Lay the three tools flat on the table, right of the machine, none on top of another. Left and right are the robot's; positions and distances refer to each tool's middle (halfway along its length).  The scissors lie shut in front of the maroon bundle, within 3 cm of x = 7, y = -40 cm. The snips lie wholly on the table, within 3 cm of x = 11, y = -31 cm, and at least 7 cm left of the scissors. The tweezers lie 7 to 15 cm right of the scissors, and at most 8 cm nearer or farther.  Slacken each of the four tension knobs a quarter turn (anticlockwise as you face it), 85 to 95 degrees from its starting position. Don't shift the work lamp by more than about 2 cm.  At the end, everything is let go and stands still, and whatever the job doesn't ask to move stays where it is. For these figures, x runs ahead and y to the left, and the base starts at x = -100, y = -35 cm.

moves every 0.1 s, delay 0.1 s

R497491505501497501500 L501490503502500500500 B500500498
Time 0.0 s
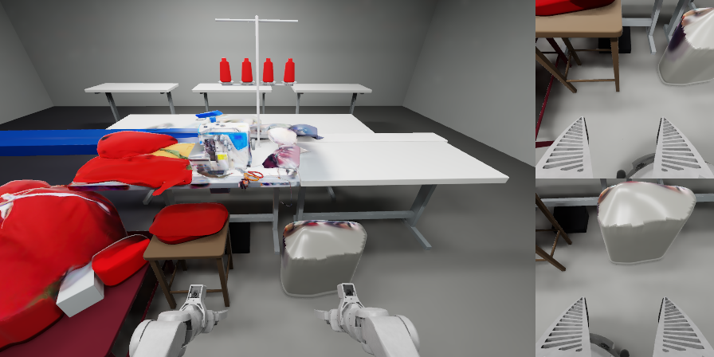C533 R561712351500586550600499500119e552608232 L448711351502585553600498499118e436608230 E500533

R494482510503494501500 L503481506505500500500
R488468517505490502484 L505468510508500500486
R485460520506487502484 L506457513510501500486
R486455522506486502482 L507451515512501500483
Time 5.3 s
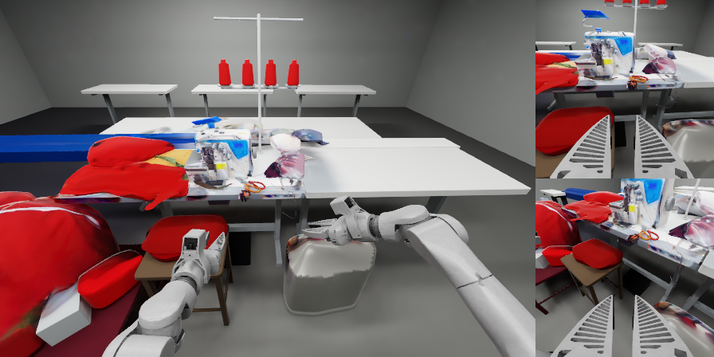C534 R536646388444561555569499572031e591605261 L457639376504537593600499496039e439608214 E500533

B521503501
B521503501
B521503501
B521503502
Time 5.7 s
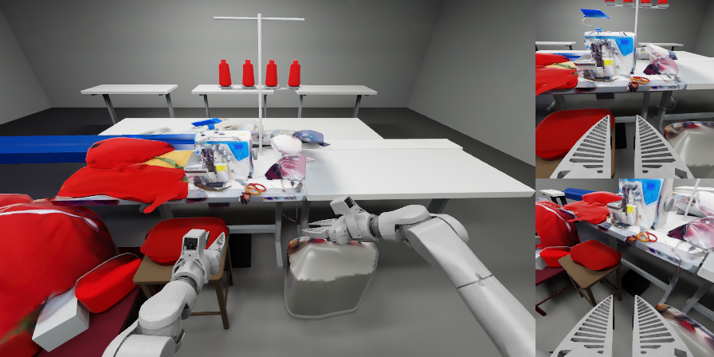C533 R537645384444561555570499572031e592603257 L459638373505537593600499495039e439607211 E500533

B521503502
B521503501
B521503501
B521503501
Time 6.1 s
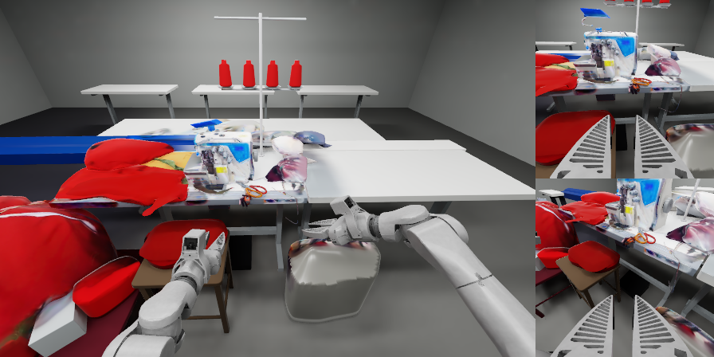C533 R537641387444561556570499571031e591600260 L458635376505537593600499495039e438603214 E500533

B521503501
B521503501
B521504501
B521504501
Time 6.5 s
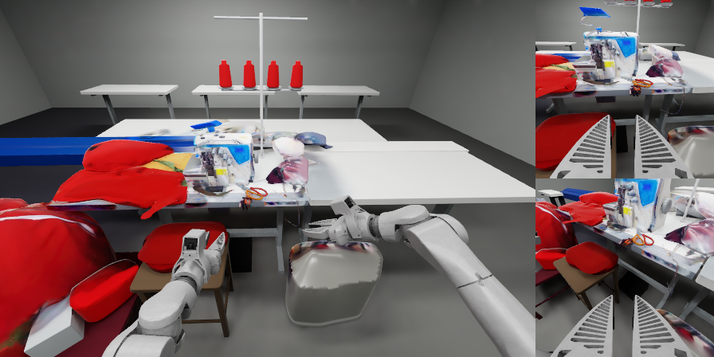C533 R534643390444561556570499571031e588602262 L455636380506537593600499494039e434605218 E500533

B521503502
B521503502
B522503501
B522503501
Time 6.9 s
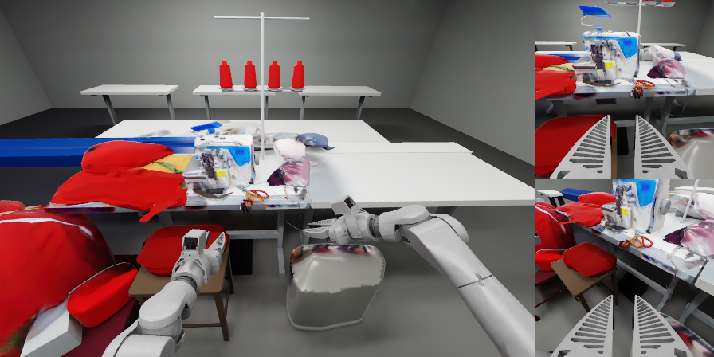C533 R539641387444561555570499572031e594600259 L460634375505537593600499495039e441603213 E500533

B522503501
B521503501
B521503501
B521503501
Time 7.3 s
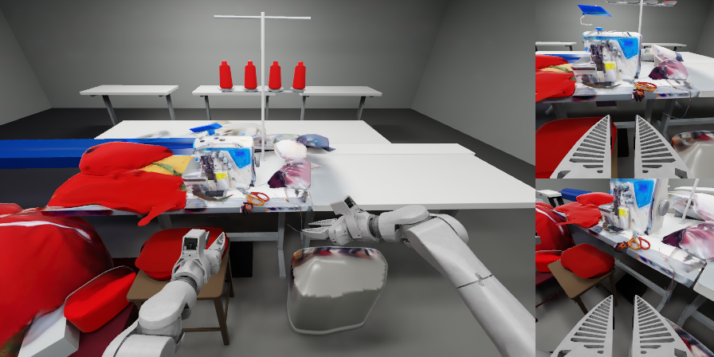C533 R538642388444561555570499572031e593601261 L459636376504537593600499496039e440604214 E500533

B521503502
B521503502
B521503502
B521503501
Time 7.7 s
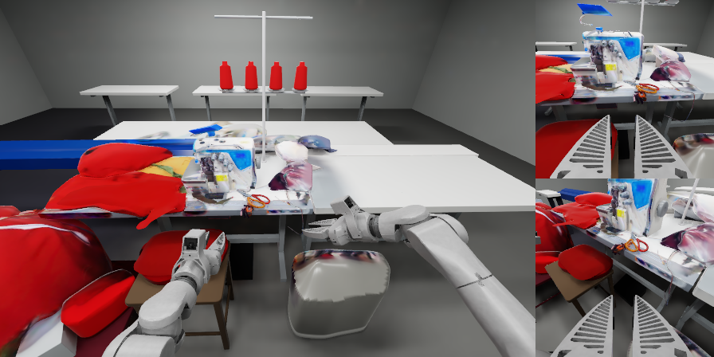C533 R537642383444561556570499572031e591601255 L458636371505537593600499495039e438604209 E500533

B521503501
B521503501
B521503501
B521503501
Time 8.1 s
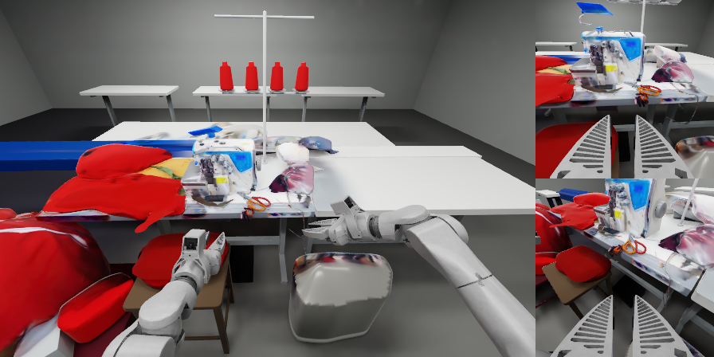C533 R533642389444561556571499571031e587601261 L455636379506537593600499494039e433604217 E500533

B521503501
B521503501
B521503501
B521503502
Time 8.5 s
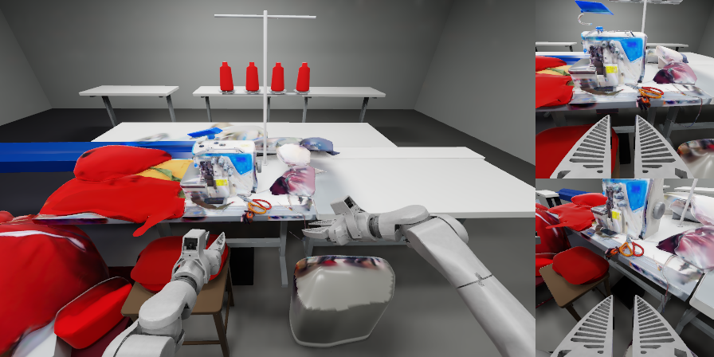C533 R537641386443561555569499572031e593600259 L458634374504537593600499496039e440603211 E500533

B522503502
B522503501
B522503501
B521503501
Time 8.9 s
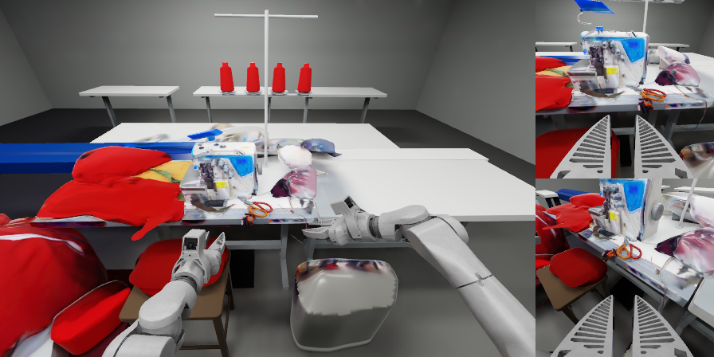C533 R536644391444561555569499572031e591603264 L457637379504537593600499496039e438606217 E500533

B521504501
B521504501
B521503501
B521503501
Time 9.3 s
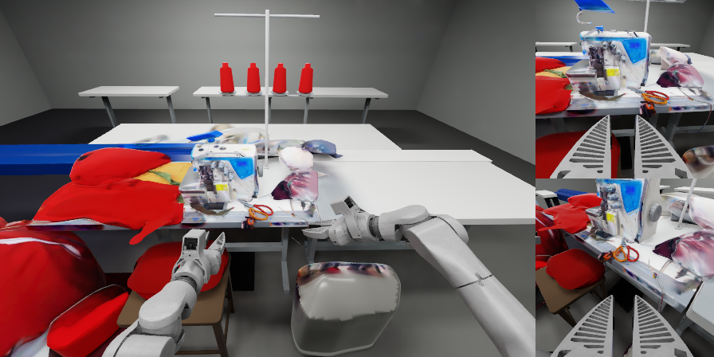C533 R534646388444561555570499572031e590604261 L456639376504537593600499496039e437608214 E500533

B521503502
B521503502
B521503501
B521503501
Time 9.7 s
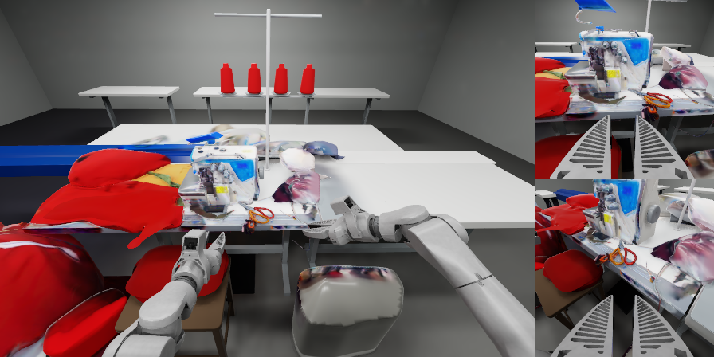C532 R535641389443561555569499572031e591599263 L456634377504537593600499496039e438603215 E500533

B521503501
B521503501
B521503501
B521503501
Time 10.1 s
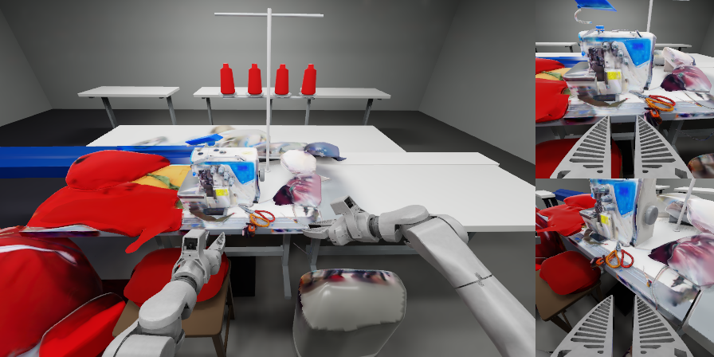C532 R536644390442561554568499573031e594603264 L458638377502537593600499498039e442606214 E500533

B521503501
B522503502
B522503502
B517503501
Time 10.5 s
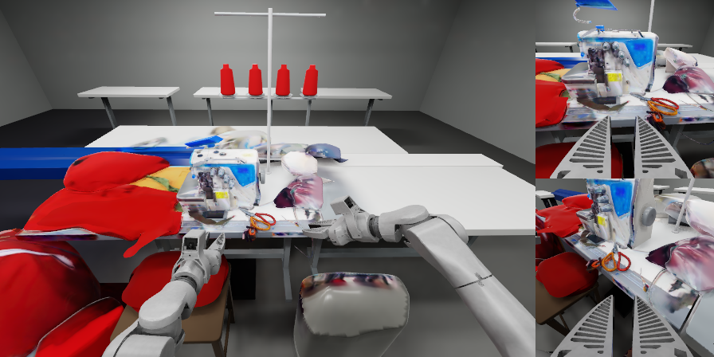C533 R538641385444561555570499572031e593599257 L459634374505537593600499495039e440603211 E500533

B511502501
B507502501
hold
hold
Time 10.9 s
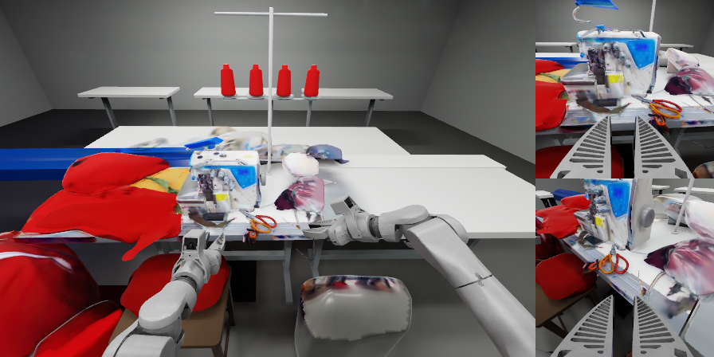C533 R536644389444561555570499572031e591602261 L457637377505537593600499495039e438606215 E500533

hold
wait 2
R497504509499498499500
R494508519498496498500
R491510537498494496495
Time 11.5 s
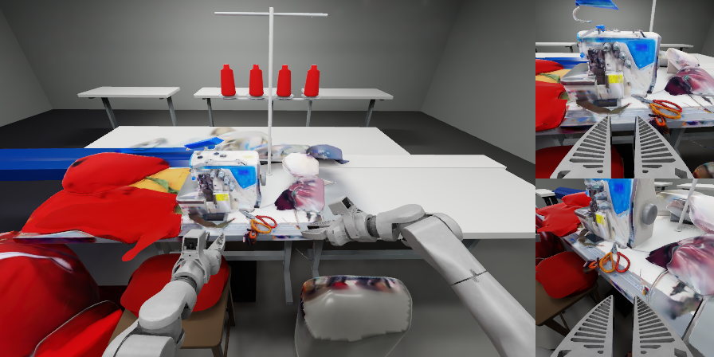C533 R534646390443563553568501573031e590601265 L457637377505537593600499495039e438606215 E500533

R488513549498492494495
R489507552498493495495
R490503550499494496500
R492499537500495497500
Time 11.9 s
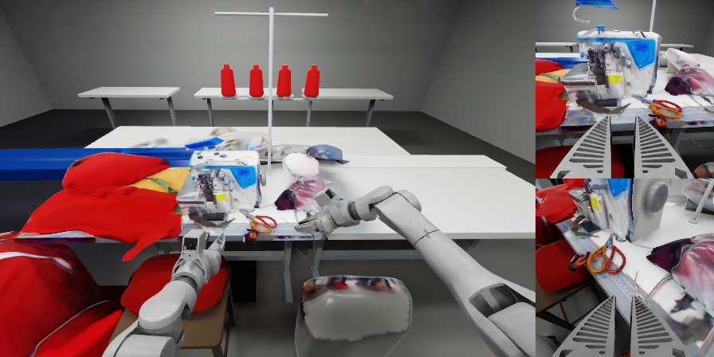C533 R530655405443570542560500580024e584594285 L457637377505537593600499495039e438606215 E500533

R493496526500496498500
R495496513
R497495506
R498498501
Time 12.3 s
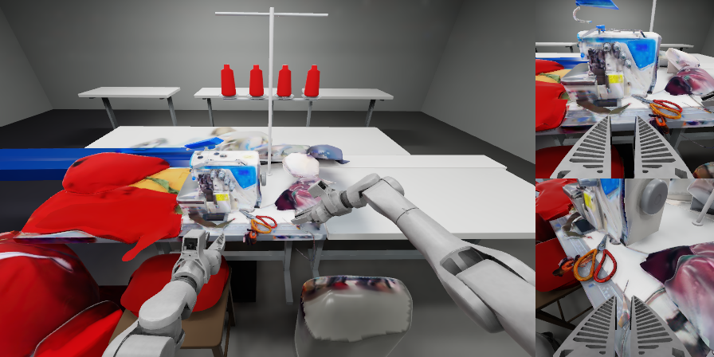C533 R528655413443572539557500582023e579588297 L457637377505537593600499495039e438606215 E500533

R498499501
R498499501
R498499501
hold
hold
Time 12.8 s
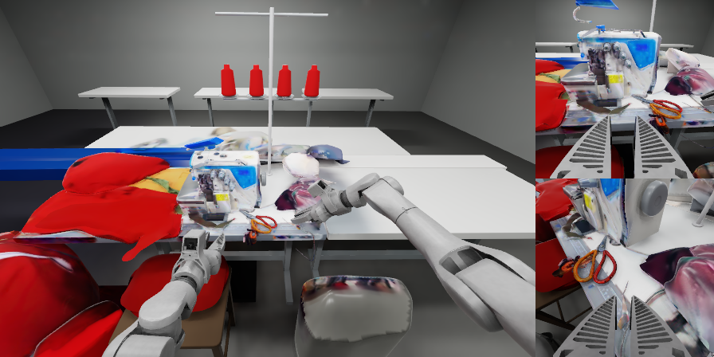C533 R528655413443572539557499583023e578587297 L457637377505537593600499495039e438606215 E500533

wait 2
R500503499
R500507499
R501511499
R501514499
R501513499
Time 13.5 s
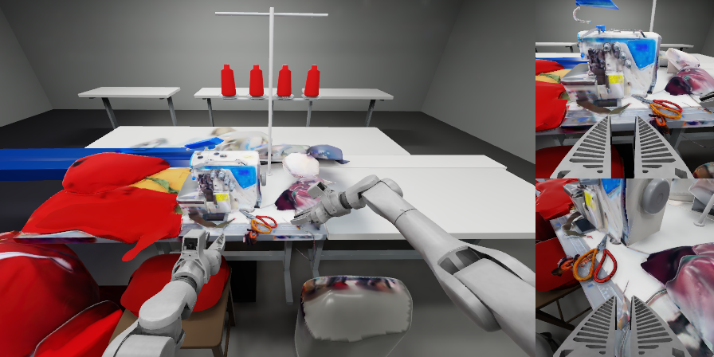C533 R527657413443572539556499583023e578588297 L457637377505537593600499495039e438606215 E500533

R500511499
R501509499
R501507499
R501504500
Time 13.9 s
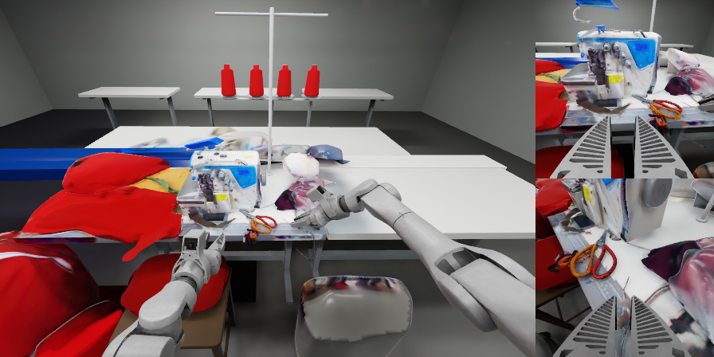C533 R527660413443572539556499583023e577588297 L457637377505537593600499495039e438606215 E500533

R501503500
R501502500500501500478
R501501500501501500478
R501501499500500500493
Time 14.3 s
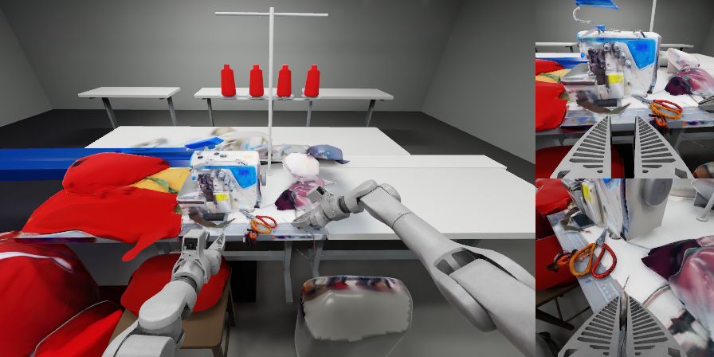C533 R527661413443572540556499583008e576588297 L457637377505537593600499495039e438606215 E500533

R502501500500501500493
R502501500500501500493
R501499500
R501497500
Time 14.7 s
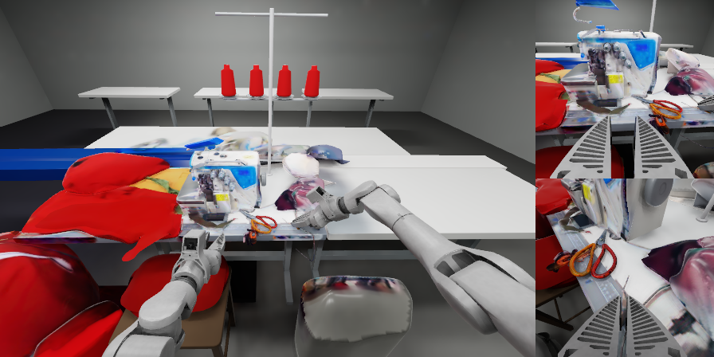C533 R527661413443572540556499583008e576588296 L457637377505536593600499495039e438606215 E500533

R501492500
R500489500
R500488499
R499488499
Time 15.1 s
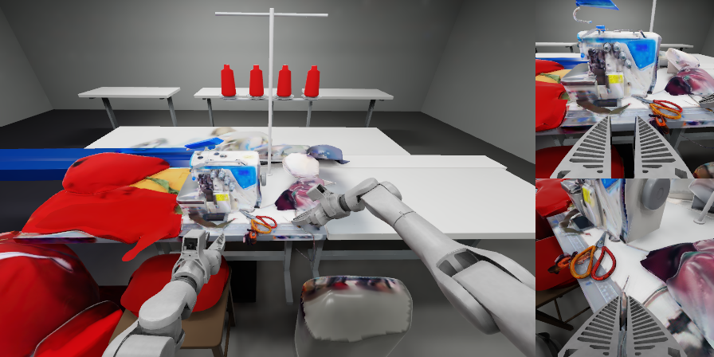C533 R528658414443572540557498582008e577588296 L457637377505536593600499495039e438606215 E500533

R499491499
R499493499
R499495499
R499497499
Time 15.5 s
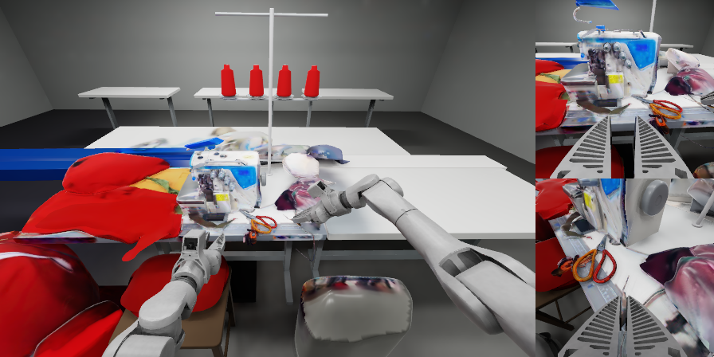C533 R528655413444572540557498582008e578588296 L457637377505536593600499495039e438606215 E500533

hold
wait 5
R510500500500503500493
R520500501500507500493
R533502501500512500493
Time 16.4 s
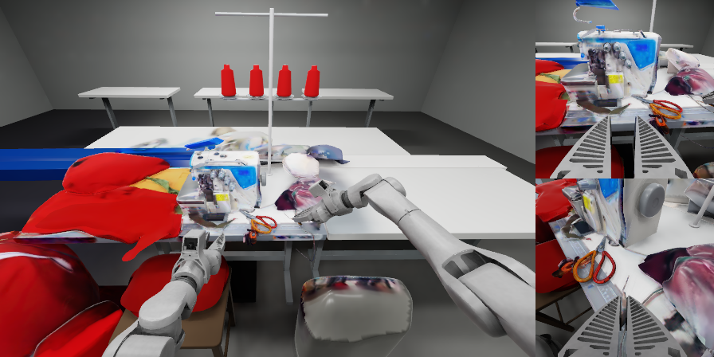C533 R530654414444572542559499581008e580589295 L457637377505536593600499495039e438606215 E500533

R540503499500515500493
R542506497499515499493
R540507496499514499493
R529512498499511500493
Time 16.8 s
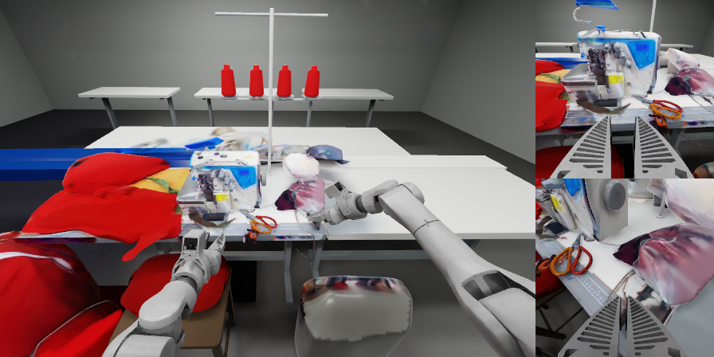C533 R546654415454571553574499567008e583593288 L457637377505536593600499495039e438606215 E500533

R518519497499507500493
R507517498500503500493
R501513500
R499507501
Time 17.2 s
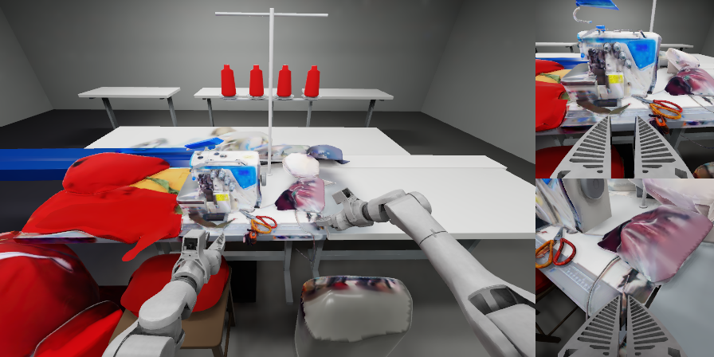C533 R553660414458572556580500560008e584595285 L457637377505536593600499495039e438606215 E500533

R499503501
R499500502501500499515
R499499502501500499515
R499500501500500500513
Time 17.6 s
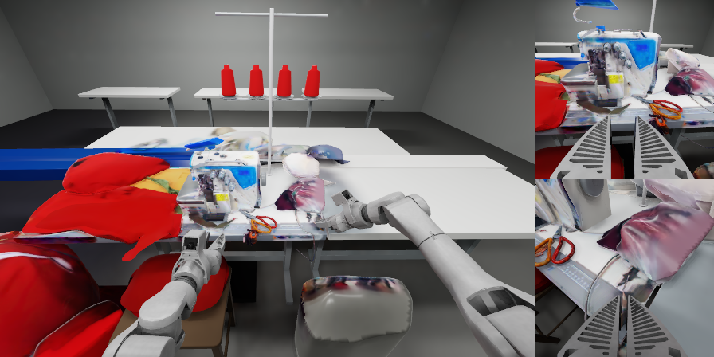C533 R552661414458572556580500560015e583595284 L457637377505536593600499495039e438606215 E500533

hold
hold
R499498501
hold
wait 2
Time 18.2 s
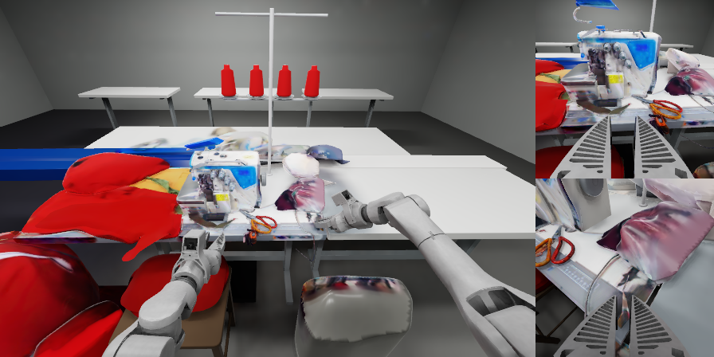C533 R552661414458572556580500560021e583595284 L457637377505536593600499495039e438606215 E500533

hold
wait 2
R500491500
R500481500
R484478500500497499500
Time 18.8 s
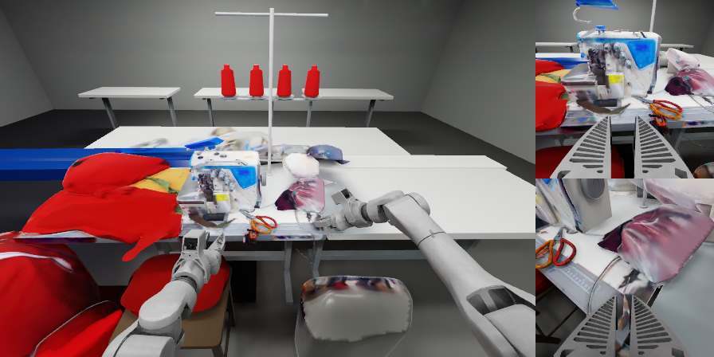C533 R552659414458572556580500560021e583595285 L457637377505536593600499495039e438606215 E500533

R468480500500495499500
R454489499500493500507
R448496499500492500507
R445500499499492500508
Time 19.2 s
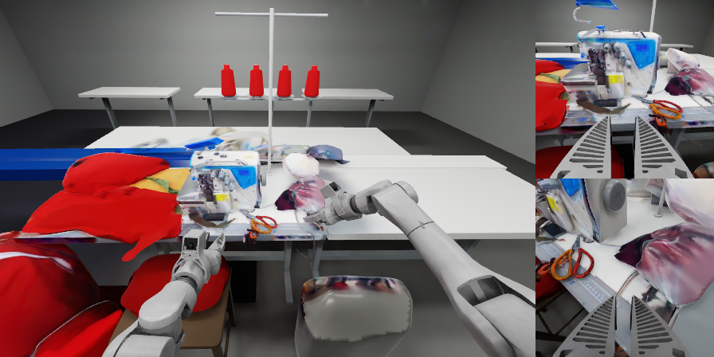C533 R538653413455573552575499567025e580594288 L457637377505536593600499495039e438606215 E500533

R445499500499493500506
R445498501500492500507
R445498501500492500505
R452497502500493500506
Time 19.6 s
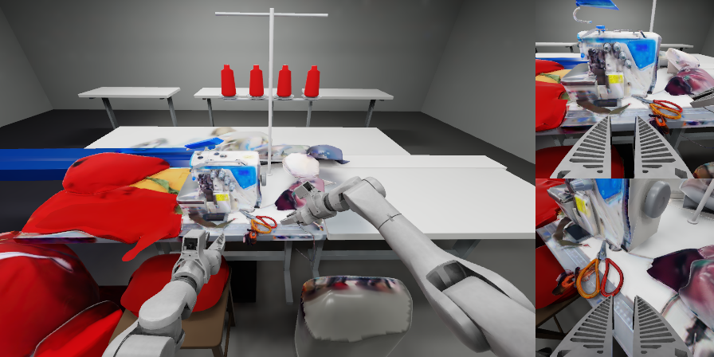C533 R515655412450574545567499575034e572592293 L457637377505536593600499495039e438606215 E500533

R457496501500494500500
R470497502500496500500
R479497502500497500500
R490498501
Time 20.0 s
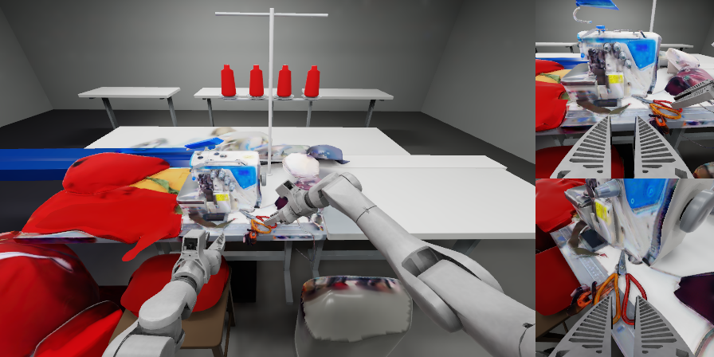C533 R501655412447575541561499579038e564589297 L457637377505536593600499495039e438606215 E500533

R496497501
hold
hold
hold
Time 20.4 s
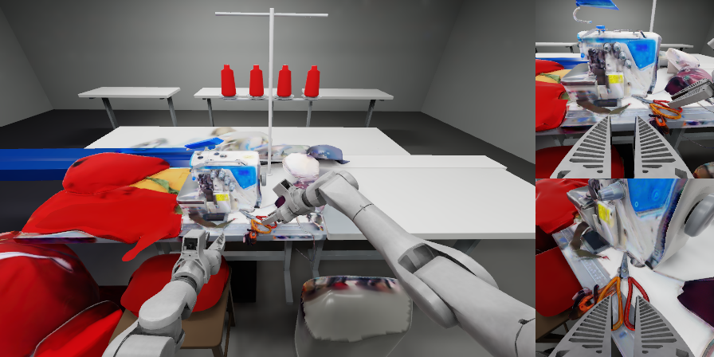C533 R499654412447575541560499580038e563589298 L457637377505536593600499495039e438606215 E500533

hold
R499503500
R499507501501501500500
R500511501
R500515499
R501513499
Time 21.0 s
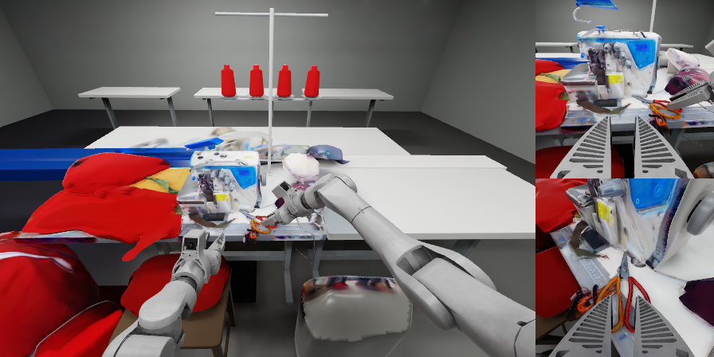C533 R499657412447574541560498580038e562589297 L457637377505536593600499495039e438606215 E500533

R501511499
R501508500
R501506500
R501504500
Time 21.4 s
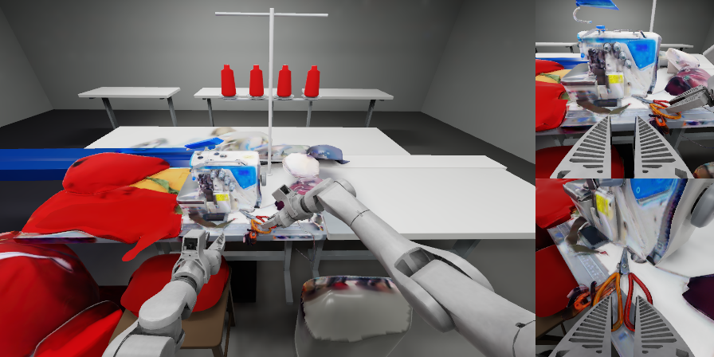C533 R499660412447574541561499580038e561590297 L457637377505536593600499495039e438606215 E500533

R501503500
R501502500500501500492
R501502500500501500492
R501502499499500500484
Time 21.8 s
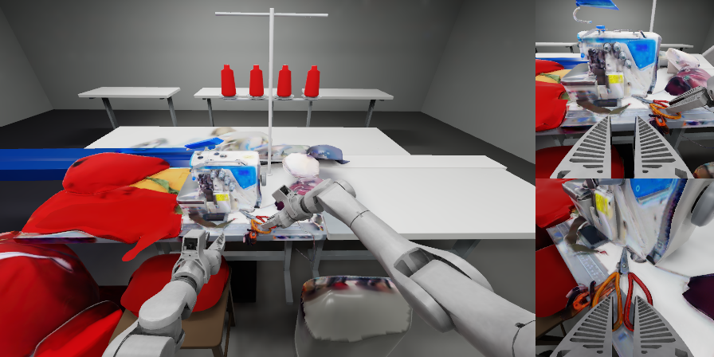C533 R498660412447574542561499579032e561590297 L457637377505536593600499495039e438606215 E500533

R501502499499500500484
R500500500500500500487
R500499500500500500492
R500499500500500500492
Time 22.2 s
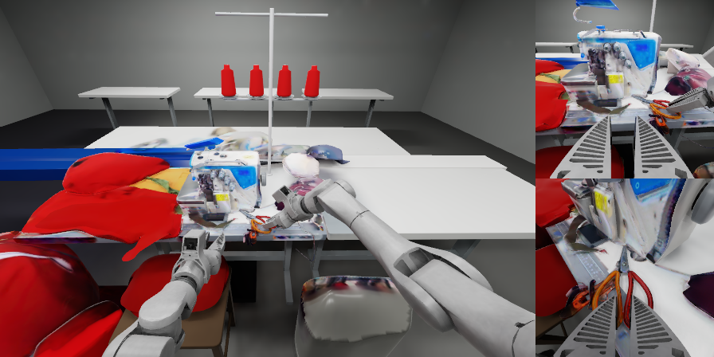C533 R499661412447574541561499579022e561590297 L457637377505536593600499495039e438606215 E500533

R500498500500500500492
R500496499
R501493498
R502491497
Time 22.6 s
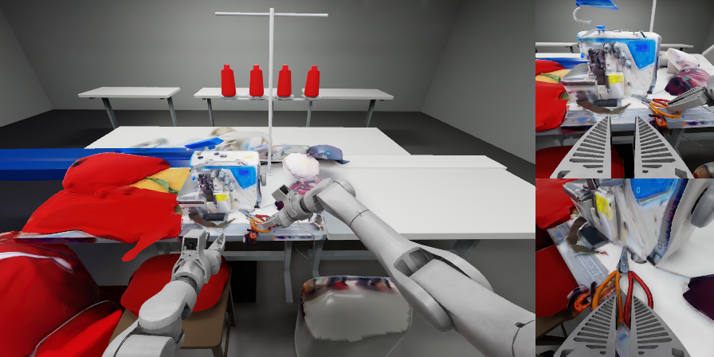C533 R498659412447574542561499580022e561590297 L457637377505536593600499495039e438606215 E500533

R501491493
R501490491
R502492491
R502495492
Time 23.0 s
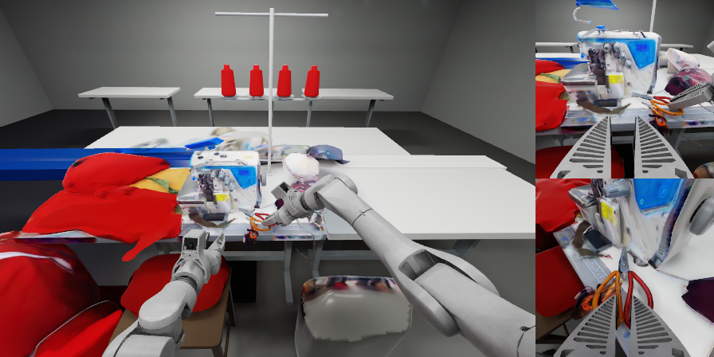C533 R498655410447574542560498580022e563591296 L457637377505536593600499495039e438606215 E500533

R502498495
R502500498
R502501500
R502500500
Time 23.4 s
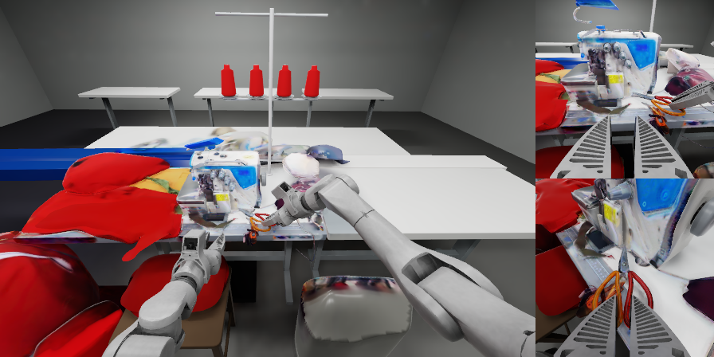C533 R498654408447574541560498580022e564592295 L457637377505536593600499495039e438606215 E500533

hold
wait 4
R511500498500502500490
R520500496500503500490
R533503493500504500490
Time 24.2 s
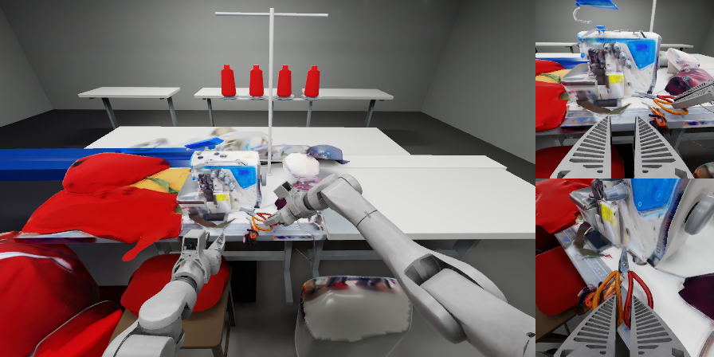C533 R501654408448574542562499579022e566592294 L457637377505536593600499495039e438606215 E500533

R542503491500506500490
R546504489499506500490
R545505488499506500490
R544505490499506500490
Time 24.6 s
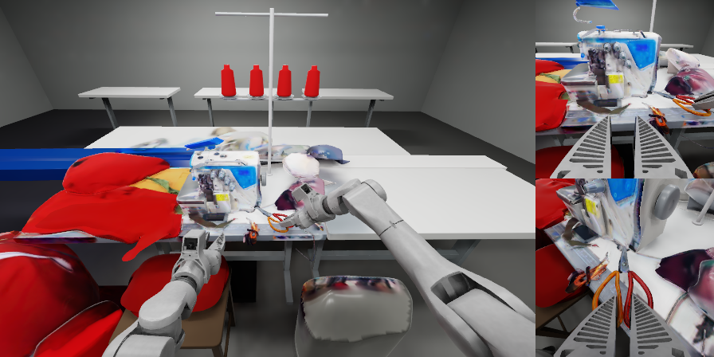C533 R518653406451574547568499573022e574596288 L457637377505536593600499495039e438606215 E500533

R541507490499505499490
R529513495499503499490
R517519500
R507516503
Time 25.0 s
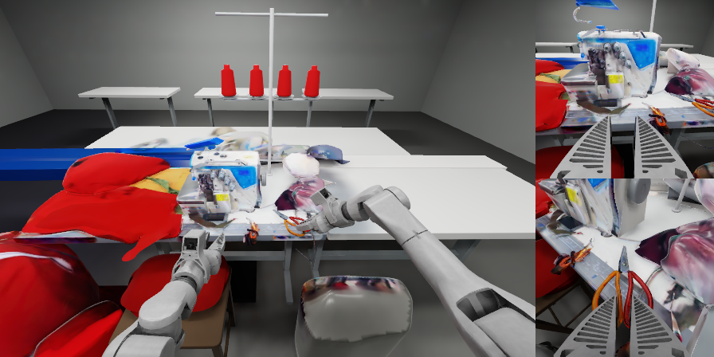C533 R533657404455575549573499569022e580597283 L457637377505536593600499495039e438606215 E500533

R503511503
R499505501
R497502501
R497500500501500501519
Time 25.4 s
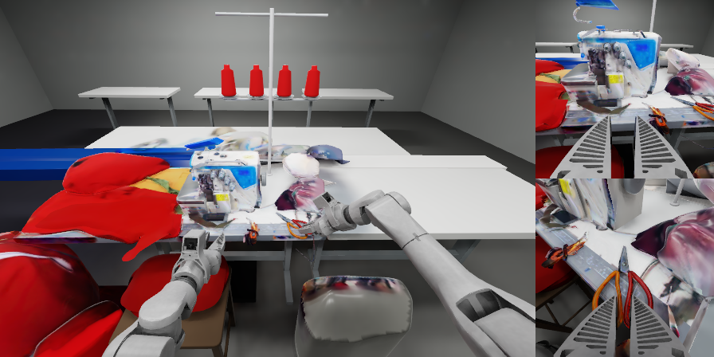C533 R535661405455575549573499568022e580597283 L457637377505536593600499495039e438606215 E500533

R497500500501500501519
R497500500501500500513
R498499501
hold
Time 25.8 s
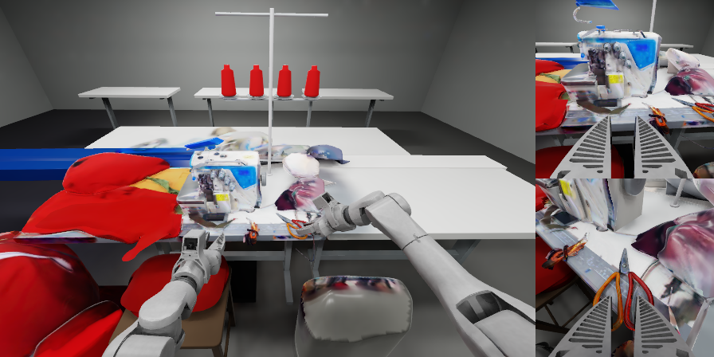C533 R534660405455574549573499568038e580598282 L457637377505536593600499495039e438606215 E500533

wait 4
R500490500 L508504505498500500500
R500480500 L516509510496500500500
R512473488501503502500 L527516518492500501500
R523467480503506504500 L534520524489499501500
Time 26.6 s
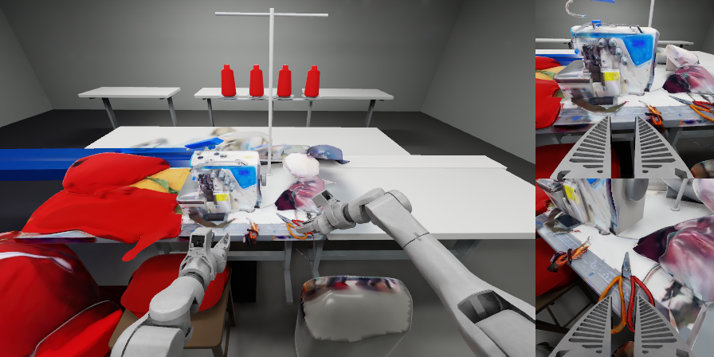C533 R534655405454573551573499568038e581598281 L462640380505541591600499495039e441607221 E500533

R527482470503506503500 L539520528488499501500
R527491468503506503500 L541519529488499501500
R520498474502505502500 L537516526489499500500
R513502480500503501500 L533513524491500500500
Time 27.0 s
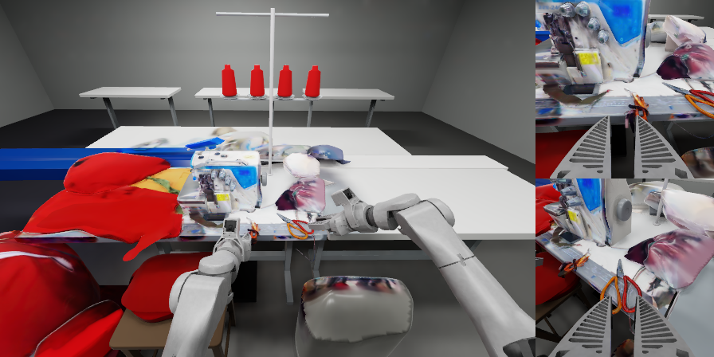C533 R544645396455567559579498562038e587602269 L478650389503556583600499497039e451610241 E500533

R506502489 L524509517494500500500e510495536
R503502496 L516505512496500500500e503496526
R502501499 L506502506
R503501499 L503500502
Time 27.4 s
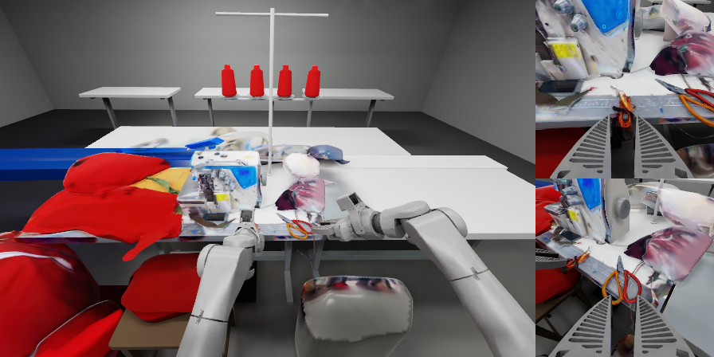C533 R546645393455567560580499560038e587603264 L486654395503563578600499497039e456609254 E500533

R502501499
R502501499 L502501499
R502500499 L502501499
L502500499
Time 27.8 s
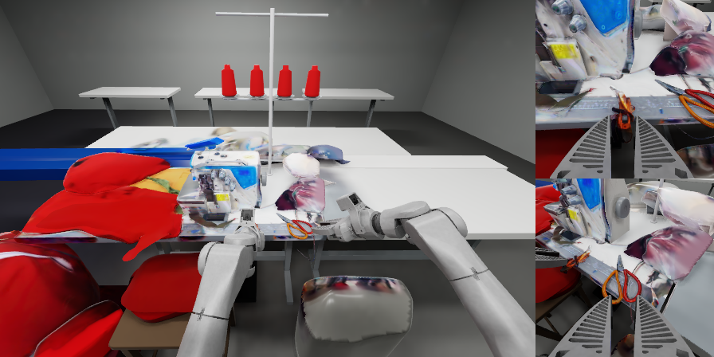C533 R546645393456567560580499560038e587603264 L486654396503563578600499497039e456609255 E500533

hold
hold
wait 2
L501504499
L503508499500498500500
